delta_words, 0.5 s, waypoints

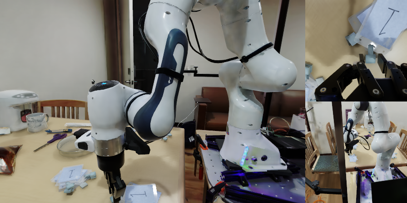R -114 388 400, 0 100 9, 55 8 -83, 33. Camera 417, 0 23 97, 100 -1 0

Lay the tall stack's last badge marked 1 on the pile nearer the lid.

R left 3 down 7 near 3 tipnear 1 ccw 1 tipleft 1 open 1
